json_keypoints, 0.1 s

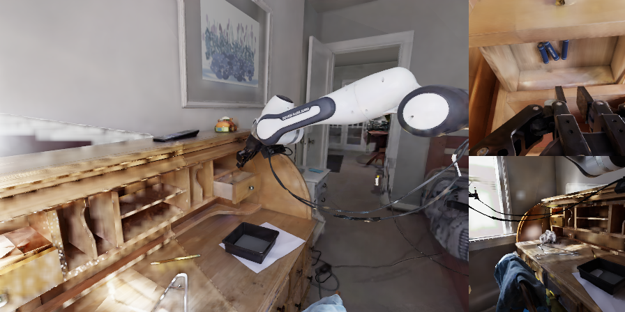R 891 27 291, 60 7 -80, -15 99 -2, 20. Camera 165 670 537, 75 -63 -21, -64 -77 -1
{"arm": {"points": [819.5, 18.4, 386.6, 894.3, 7.5, 291.2, 888.1, 47.0, 290.3]}}

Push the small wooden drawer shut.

{"arm": {"points": [731.2, 21.2, 365.4, 803.8, 19.7, 269.3, 800.2, 41.1, 268.7]}}
